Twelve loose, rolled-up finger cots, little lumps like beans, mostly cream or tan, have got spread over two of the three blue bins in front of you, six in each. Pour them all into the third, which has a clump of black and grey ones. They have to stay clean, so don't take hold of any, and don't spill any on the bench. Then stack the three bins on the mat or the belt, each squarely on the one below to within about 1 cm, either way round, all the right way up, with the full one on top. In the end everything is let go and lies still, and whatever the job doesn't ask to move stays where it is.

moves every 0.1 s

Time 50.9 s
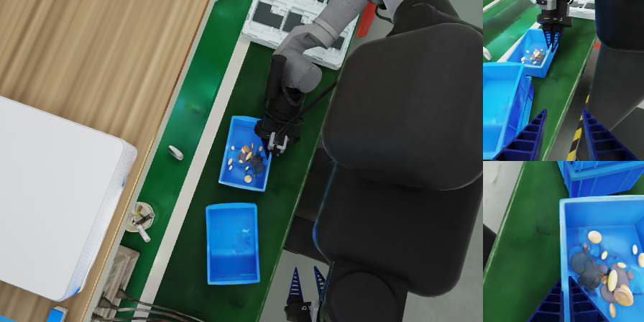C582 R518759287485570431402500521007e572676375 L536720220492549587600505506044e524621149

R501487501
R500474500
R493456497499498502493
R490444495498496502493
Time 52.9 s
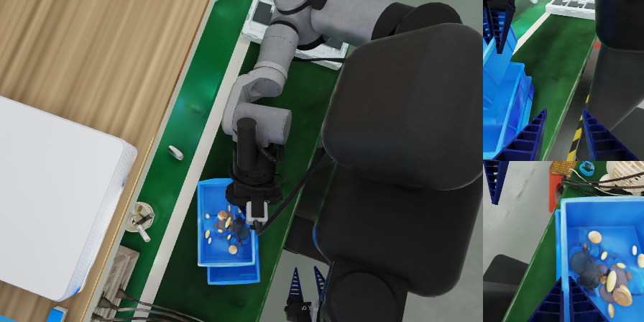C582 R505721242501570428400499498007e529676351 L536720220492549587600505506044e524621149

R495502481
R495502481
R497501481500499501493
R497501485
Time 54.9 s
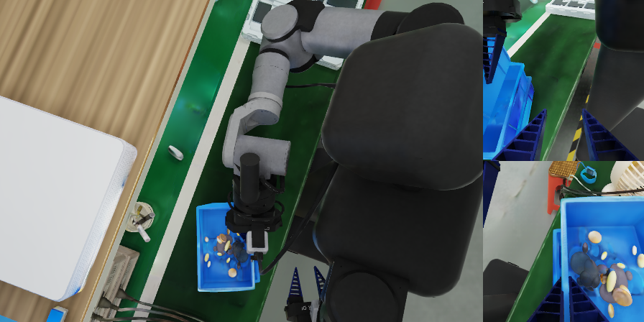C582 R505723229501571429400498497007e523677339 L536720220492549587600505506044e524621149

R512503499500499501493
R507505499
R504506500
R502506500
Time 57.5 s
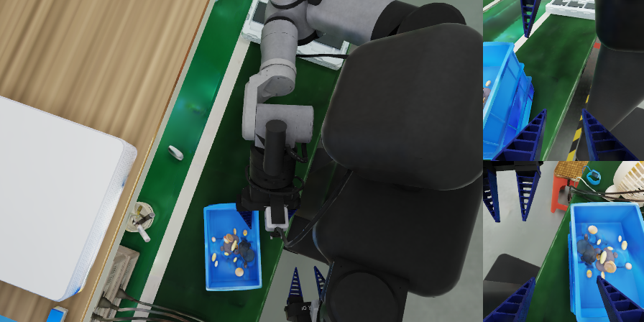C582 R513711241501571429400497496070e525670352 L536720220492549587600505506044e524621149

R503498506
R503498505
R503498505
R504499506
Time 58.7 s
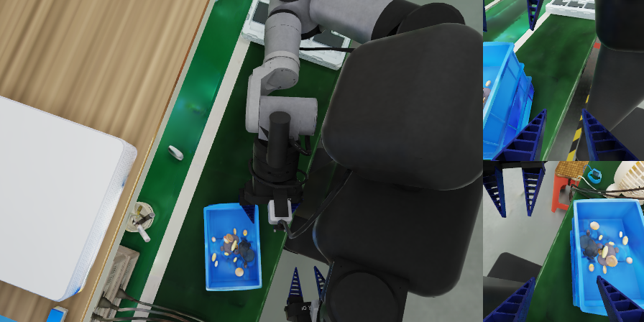C582 R514710244501571429400497496070e527670354 L536720220492549587600505506044e524621149

hold
hold
hold
hold
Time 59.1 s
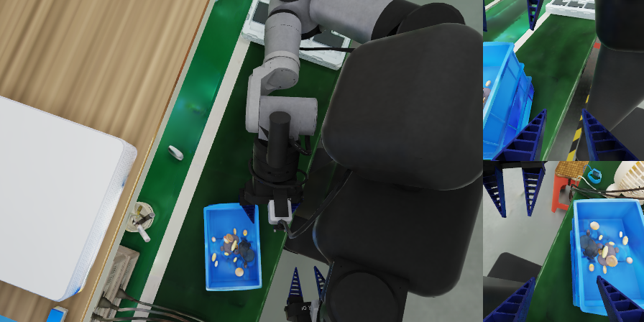C582 R514710244501571429400497496070e527670354 L536720220492549587600505506044e524621149

hold
hold
hold
hold
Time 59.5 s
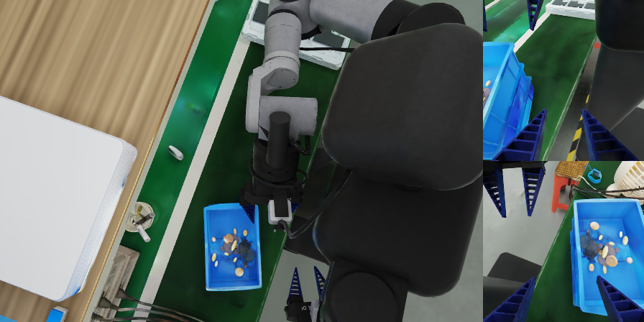C582 R514710244501571429400497496070e527670354 L536720220492549587600505506044e524621149

done
